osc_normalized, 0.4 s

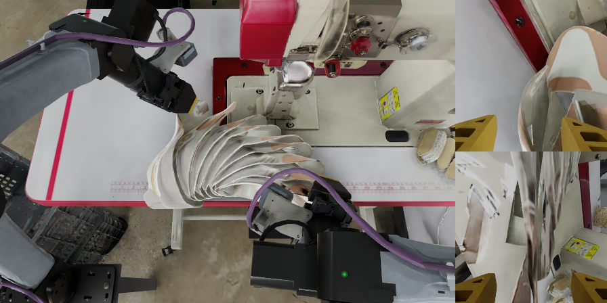R 142 -155 147, 74 -12 -66, 61 -27 74, 46. L 347 89 121, 10 -48 -87, -54 -76 35, 41. Camera 4 -5 697, 37 0 -93, 0 -100 0

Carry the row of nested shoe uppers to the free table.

[0.023, -0.003, -0.025, 0.005, 0.000, -0.001, 0.03, -0.002, -0.002, -0.032, -0.002, -0.005, -0.001, 0.15]
